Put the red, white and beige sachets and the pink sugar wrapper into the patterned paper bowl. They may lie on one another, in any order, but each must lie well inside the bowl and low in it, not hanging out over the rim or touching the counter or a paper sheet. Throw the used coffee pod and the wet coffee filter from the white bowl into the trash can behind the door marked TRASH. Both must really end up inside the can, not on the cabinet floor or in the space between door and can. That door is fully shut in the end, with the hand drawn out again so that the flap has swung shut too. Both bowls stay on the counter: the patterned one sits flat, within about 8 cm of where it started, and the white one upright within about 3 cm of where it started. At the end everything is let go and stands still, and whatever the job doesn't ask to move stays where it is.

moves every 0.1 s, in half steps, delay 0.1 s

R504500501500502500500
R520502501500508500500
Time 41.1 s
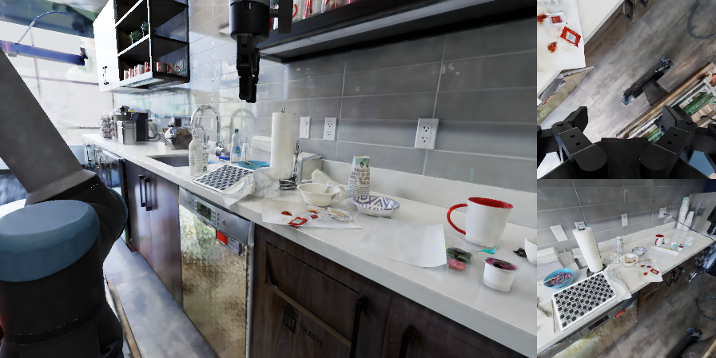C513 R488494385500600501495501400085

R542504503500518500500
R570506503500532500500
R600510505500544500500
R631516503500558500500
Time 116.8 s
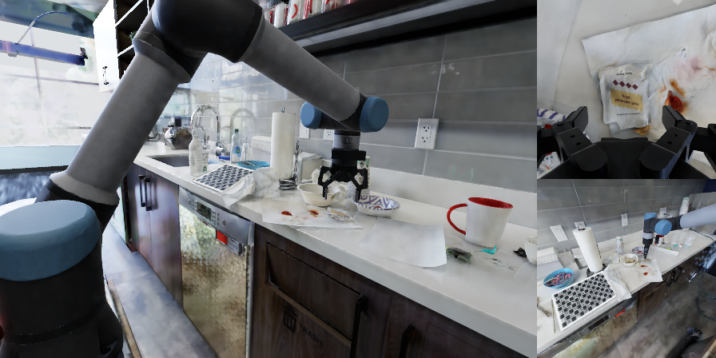C513 R557562445500600500402500518085

R500552500
R500556500
R500556500
R500550500
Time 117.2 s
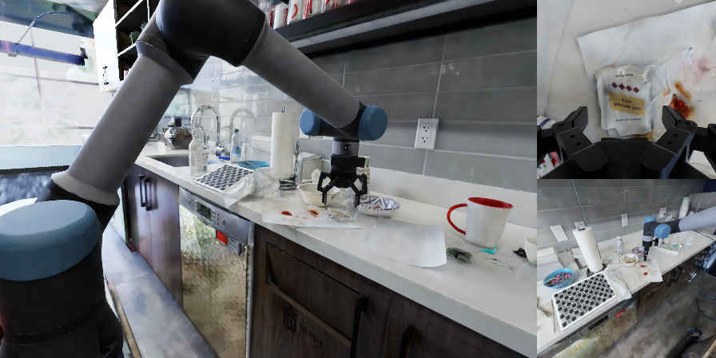C513 R557567445500600500402500518085

R500542500
R500534500
R500526500
R500518500
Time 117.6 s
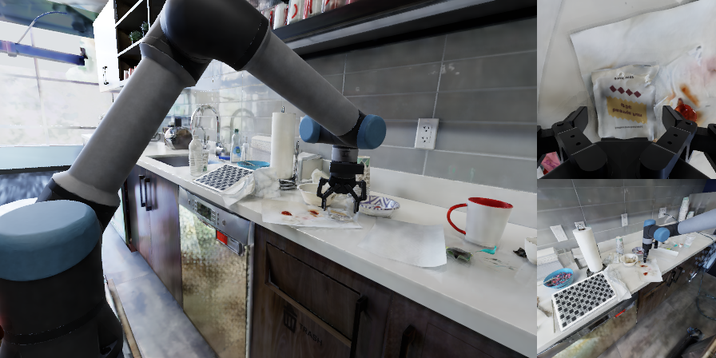C513 R557571445500600500402500518085

R500514500500500500460
R500512500500500500460
R500510500500500500460
R500506500
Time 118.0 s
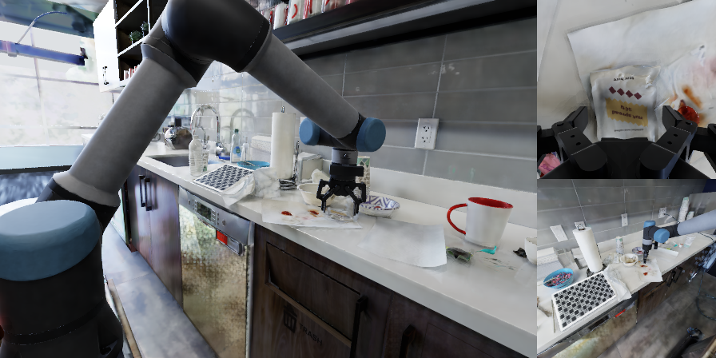C513 R557573445500600500402500518072

R500502500500500500460
R500500500500500500460
R498494498500500500460
R498494498500500500460
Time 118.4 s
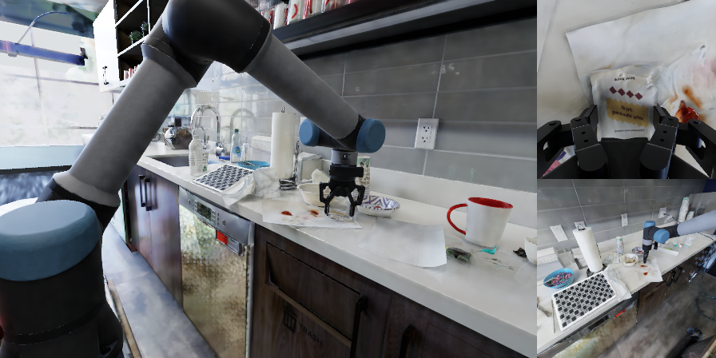C513 R557573445500600500402500518060

R498494498
R498494498
R498496498
R498494498
R498466498
R498438498
R498414498
R500396500
R502386500
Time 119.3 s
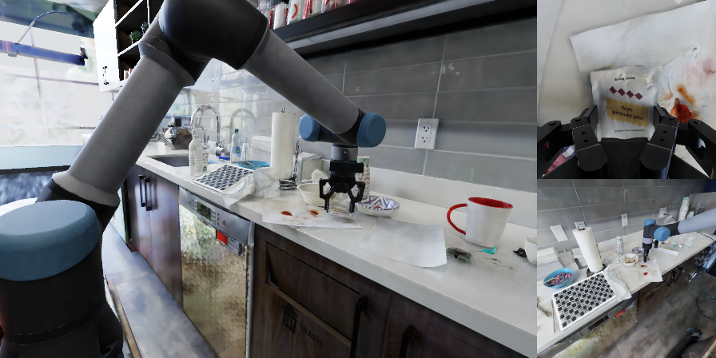C513 R556566445500600500402500518060

R502382500
R502406500
R502430500
R502454500
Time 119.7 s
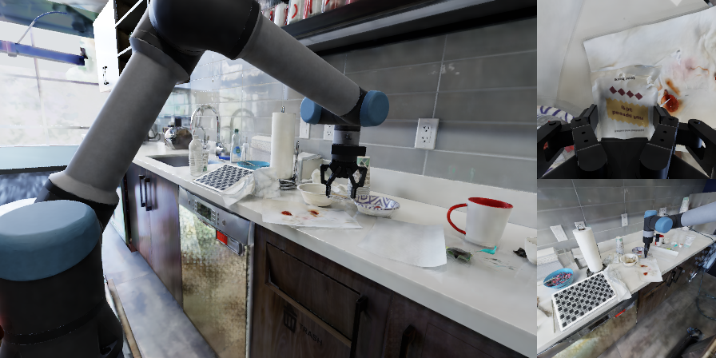C513 R556556445499600500402500518060

R502470500
R502480500
R502488500
hold
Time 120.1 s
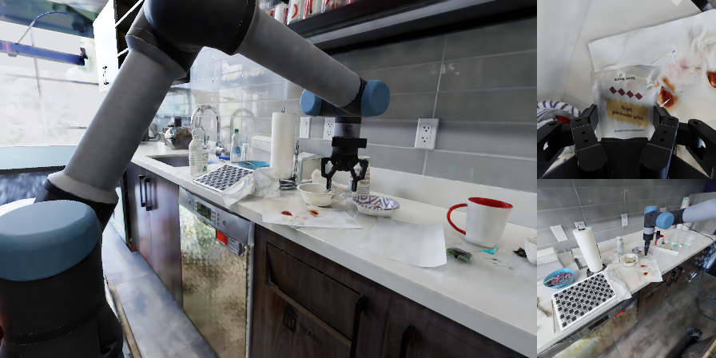C513 R556552445500600500402500518060

hold
R500506500
R500508500
R500508500
R500508500
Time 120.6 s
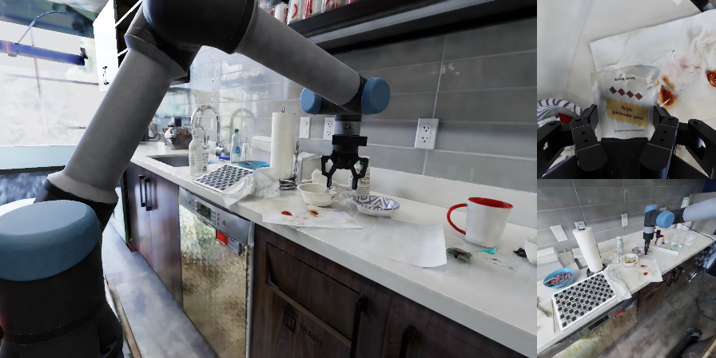C513 R557552445501600500402501518060

R498508500
R498508500
R498506500
R498504500
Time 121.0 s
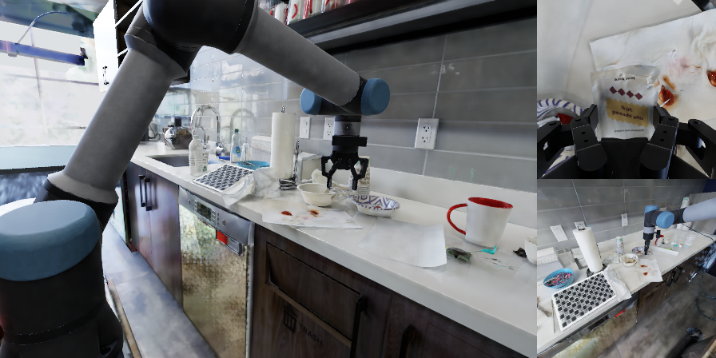C513 R556552445501600500402501518060

R500502500
R500502500
hold
R510500503
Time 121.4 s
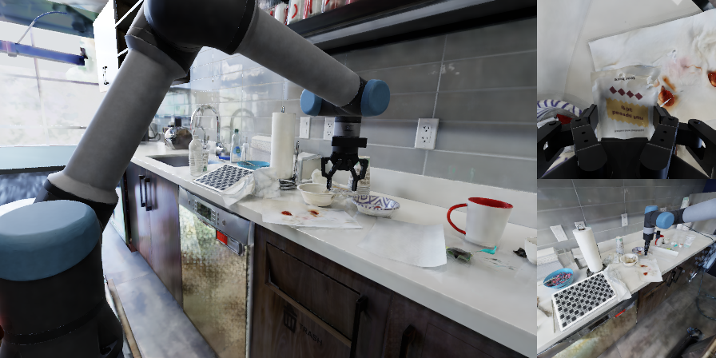C513 R556553445500600500402500518060

R538502515
R578506532
R621514548
R652522558
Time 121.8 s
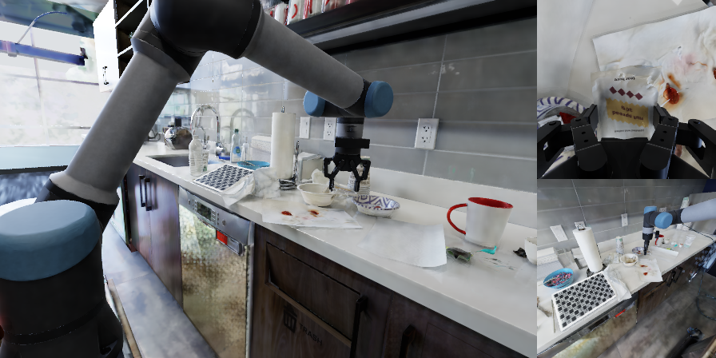C513 R562554448500600500402500518060

R668532560
R664540558
R645542547
R612536535
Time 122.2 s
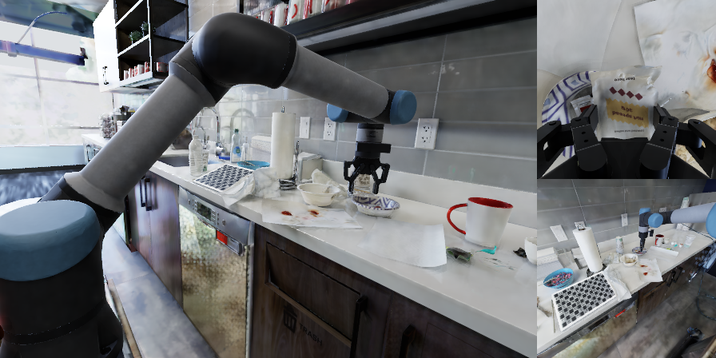C513 R583559456500600500402500518060

R574526522
R545514512
R524506505
R514500502
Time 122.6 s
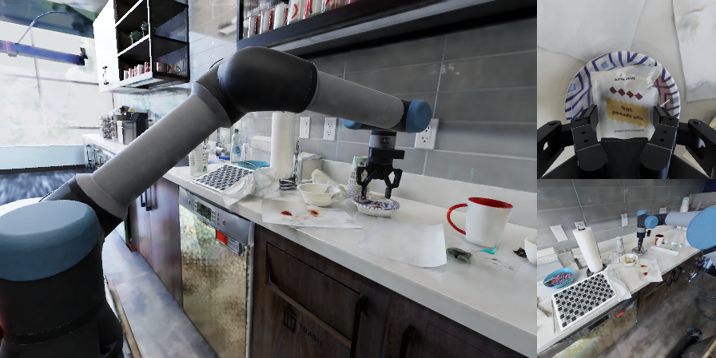C513 R590561458500600500402500518060

R508498501
R506496501
R504496501
hold
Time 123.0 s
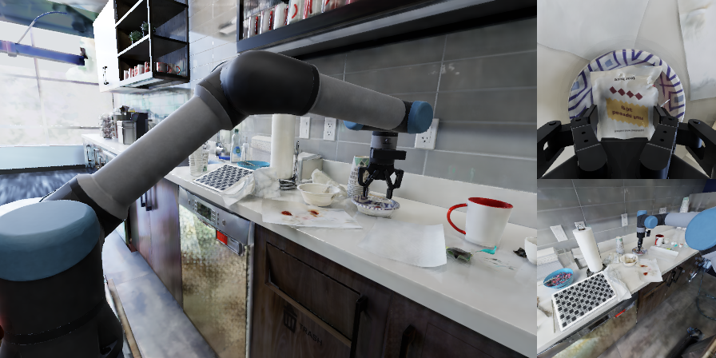C513 R591561458500600500402500518060

hold
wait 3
R498512500
R498524500
R498536502
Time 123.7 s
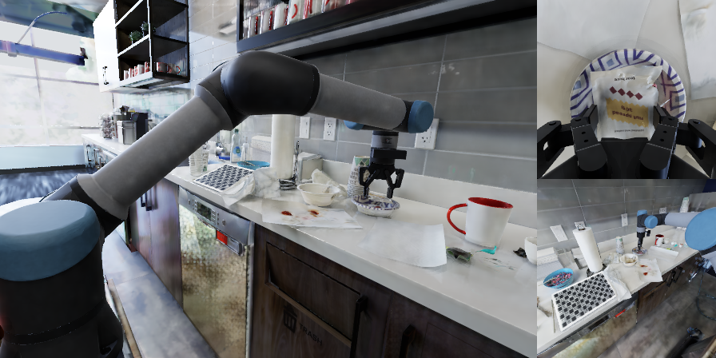C513 R591561458500600500402500518060

R498534502
R498528502
R498520502
R498512502500500502514
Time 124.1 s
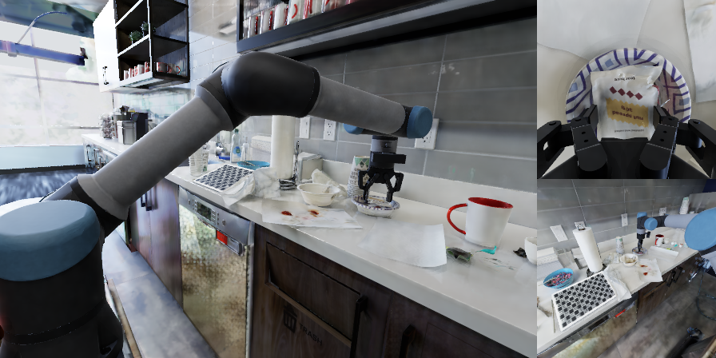C513 R591565458500600500402500518060

R498508502500500502514
R498506502500500502514
R498502502500500500514
R500500500500500500513
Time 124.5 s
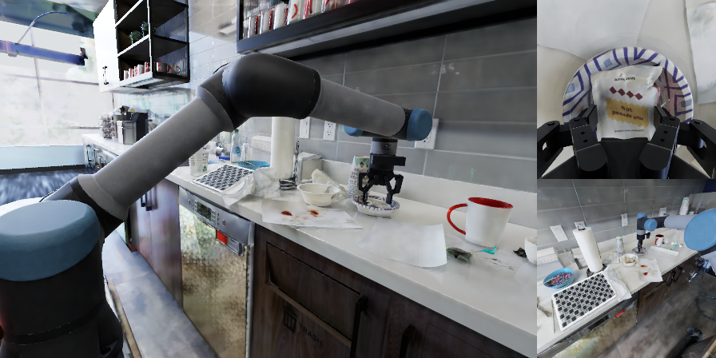C513 R591566458500600500402500518074

hold
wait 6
R500478500
R500458500
R481430510500500500486
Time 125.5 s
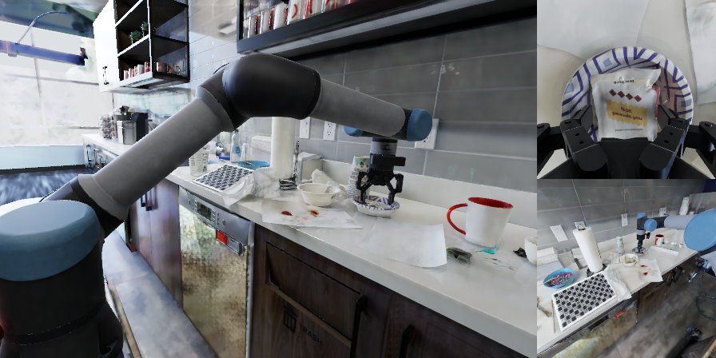C513 R590565458499600500402500518074

R461404519500500500486
R463416519500500498486
R470436516
R481458510
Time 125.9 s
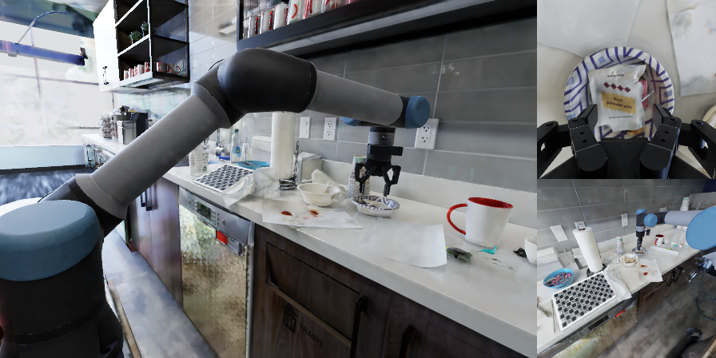C513 R587556460499600500402500518060

R491474507
R496484503
R498490502
R498492500
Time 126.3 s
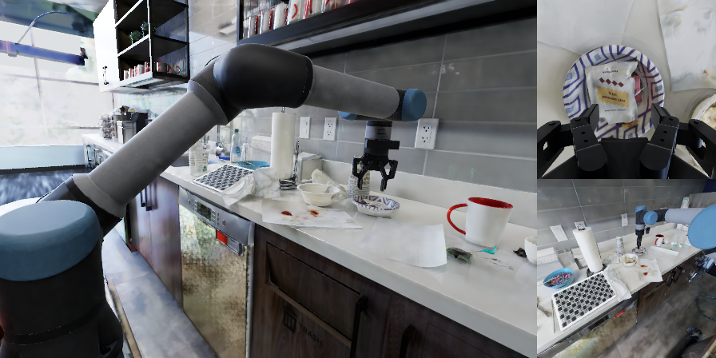C513 R586554460500600500402500518060

R500494500
hold
hold
hold
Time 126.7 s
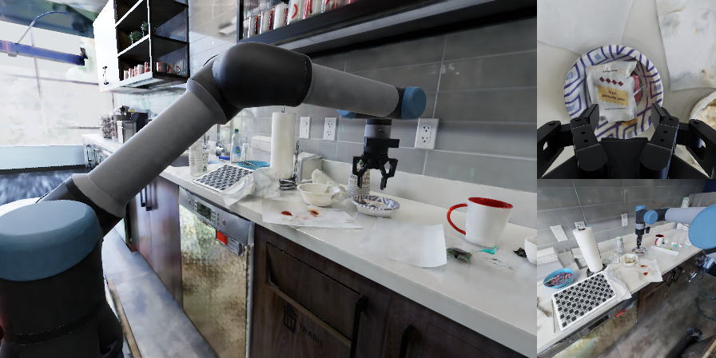C513 R586553460500600500402500518060

hold
R491502507500504500500
R466502526502512498500
R429500549504522497500
R388500574509534495500
R349500589513542496500
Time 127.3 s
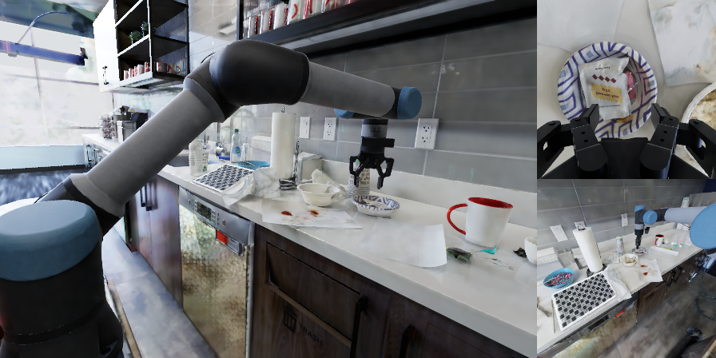C513 R581553464501600501403501524060

R322502596515548496500
R313504589515550496500
R323504576514546498500
R358504554510536497500
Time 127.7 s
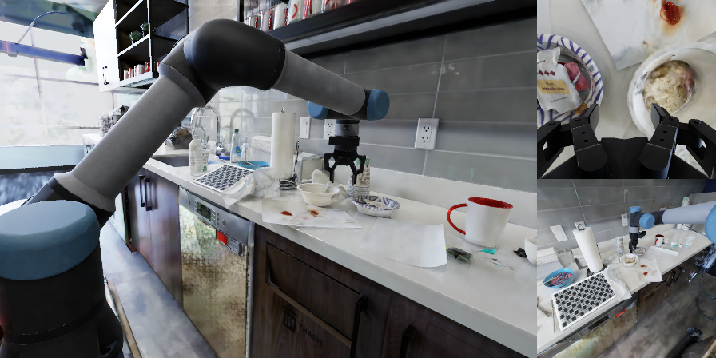C513 R558553476504600507410501544060

R403504536508524499500
R441504519504514501500
R468504510502506500500
R485504504
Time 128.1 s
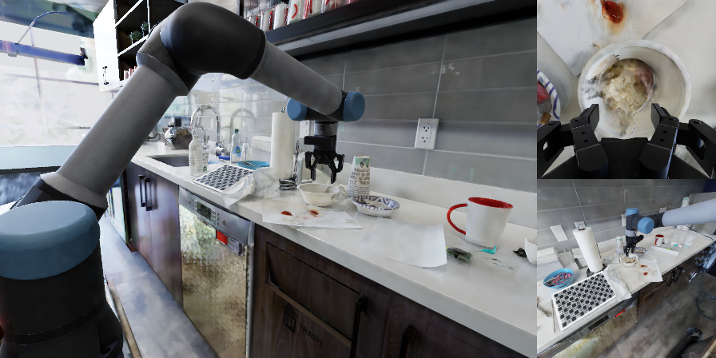C513 R549553479505599509414500551060

R492504503
R496502501
hold
hold
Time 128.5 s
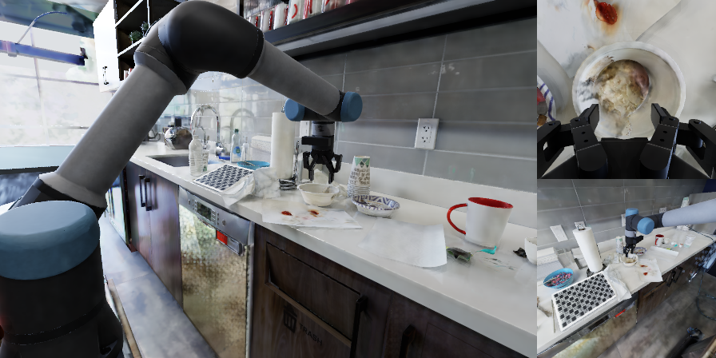C513 R548553480505599509414500551060

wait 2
R501508492509500495500
R500518484515500492500
R499524476522500487500
R500528472524500485500
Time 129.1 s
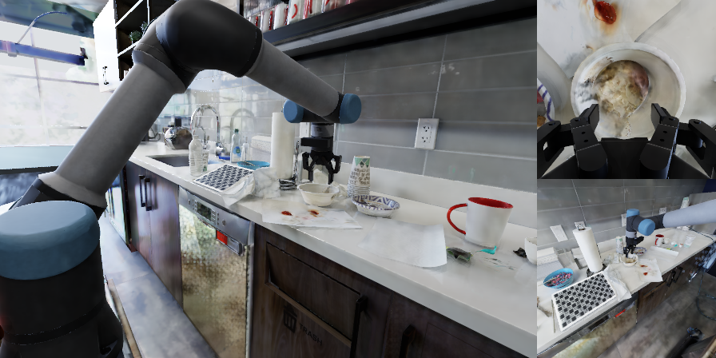C513 R547555479507599513414500551060

R503534480520500488500
R504538488513500492500
R506542497507500495500
R508544503
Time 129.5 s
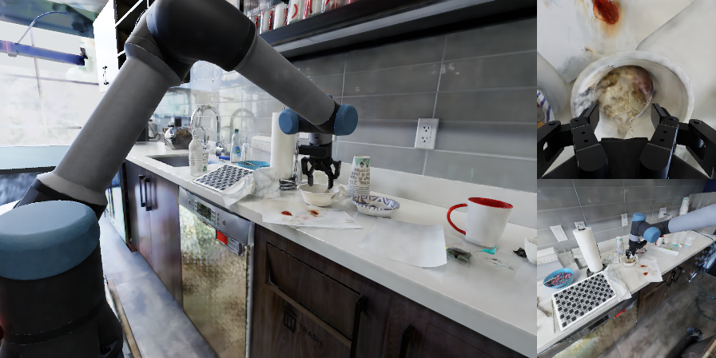C513 R547559477512597520414500551060

R507548505
R507552507
R507556507
R507554507
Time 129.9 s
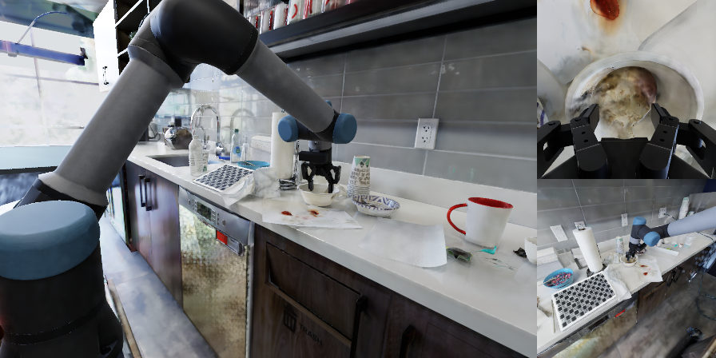C513 R548564478513597521414500551060

R505548507
R505538505
R504528502
R502522500
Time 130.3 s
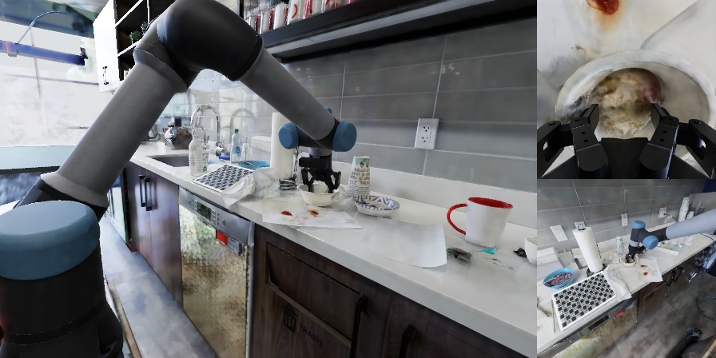C513 R549568479513597521414500551060

R502516500500502502460
R500512500500502502460
R500512500500500502460
R500510498
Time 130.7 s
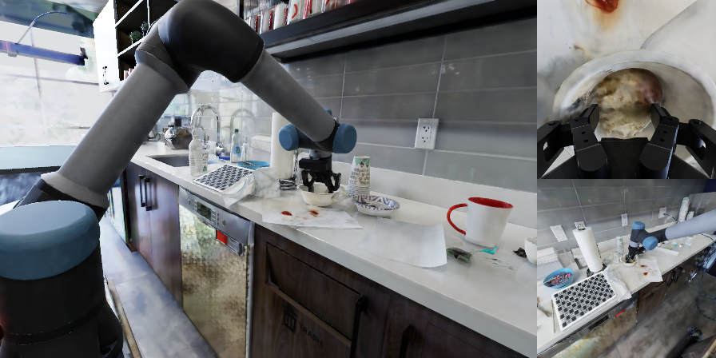C513 R549568479513597521414500552048

R500510498500500502460
R500508498498500500462
R500508498498500500462
R500506498498500500462
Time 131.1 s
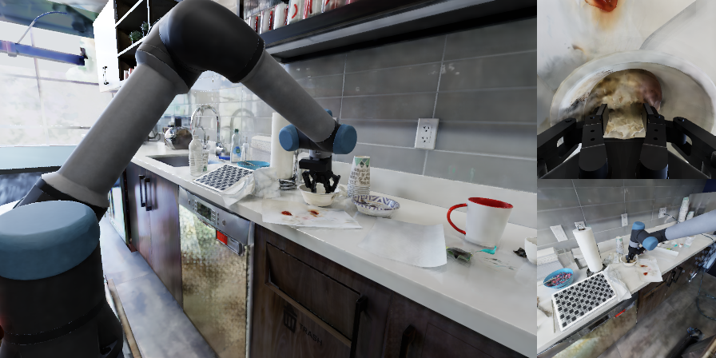C513 R549569479513597521414500551038

R500506498
R500506498
R500506498
R500506498
R500462498
R500416498
R495374479
R489338460
R491362462
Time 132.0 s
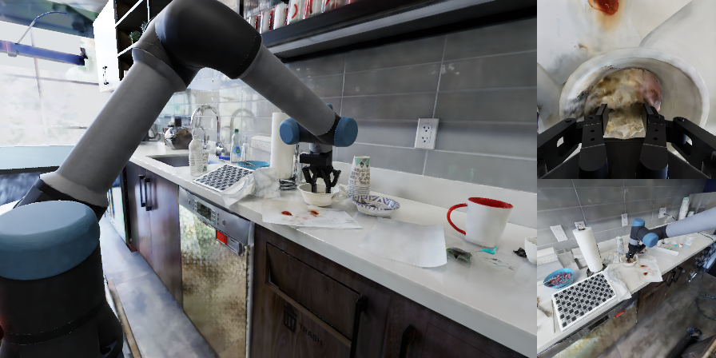C513 R548560478512597520414500551038

R494398469
R496434481
R499460490
R501474496
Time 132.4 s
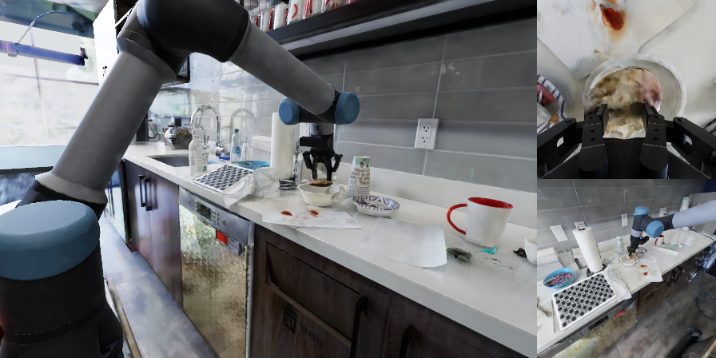C513 R547549474512597520414500552038

R502480498
R502484500
R502490500
R502494500
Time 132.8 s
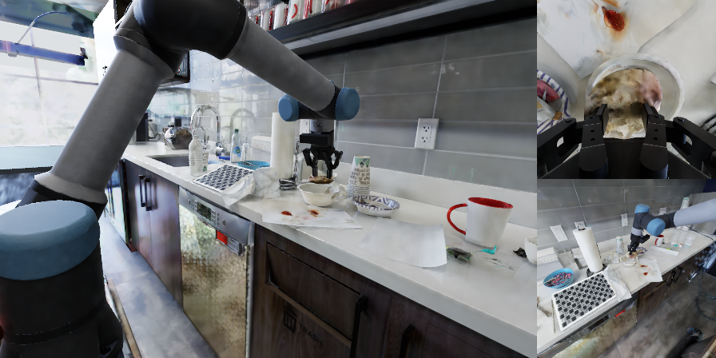C513 R547547474513597520414500551038

hold
hold
R500504500
R500504500
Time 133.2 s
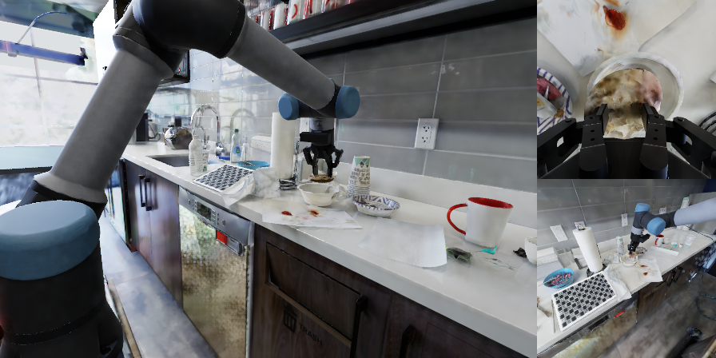C513 R548547474513597521414500551038

R500504500
R500504500
R500504500
R500504500
R500504500
R500504500
R500504500
R498504500
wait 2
R499502490
R503504464
R506504424500502498490
R508504376501502494490
R502508329499502492490
R491514289499502490490
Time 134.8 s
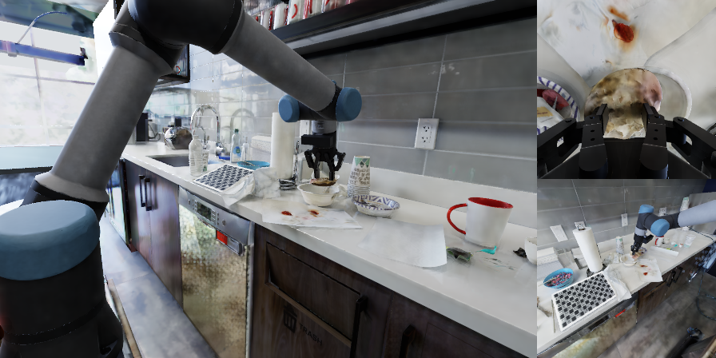C513 R549549460514597520415502552038

R473522258498502488490
R453530240498502486490
R456524299497502490490
R437532298498502488490
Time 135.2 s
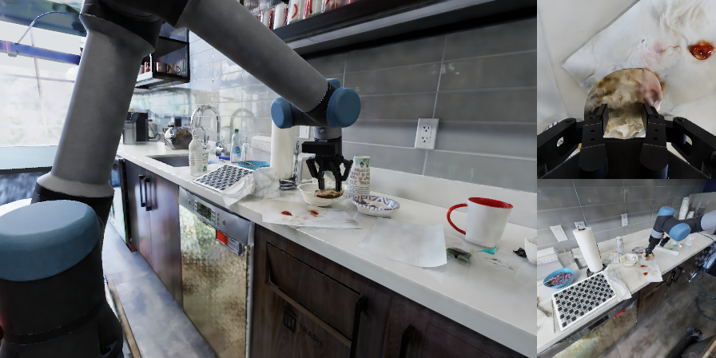C513 R545553432519596519415506553038

R421540302497502490490
R405550298496502487490
R392554304496504487490
R391556327495504489490
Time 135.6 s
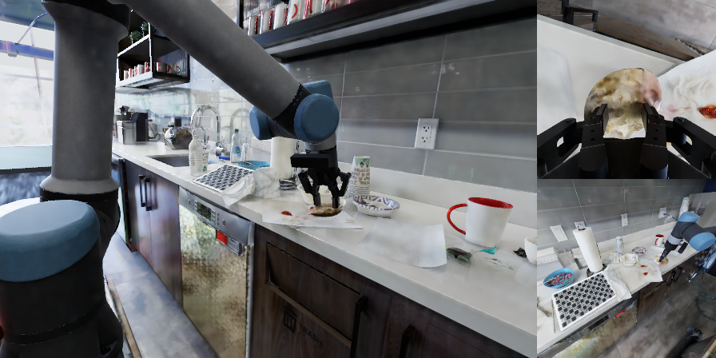C513 R536558411523596517416510553038

R401550358495502491490
R423538397497502494490
R448524435
R470512464
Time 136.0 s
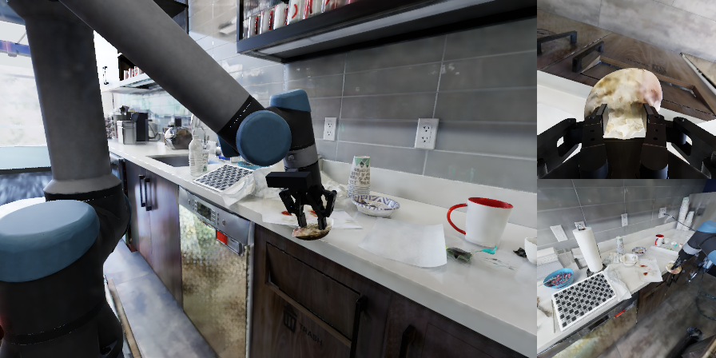C513 R525564394526595515417514554038

R484504482
R493498493
R496496498
R498496500
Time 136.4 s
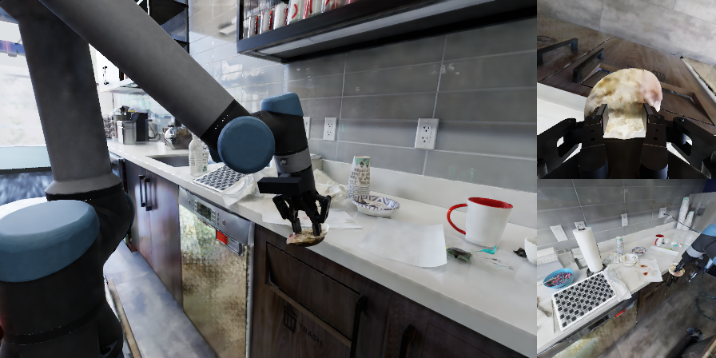C513 R523565393526595515417514554038

R500496500
hold
hold
hold
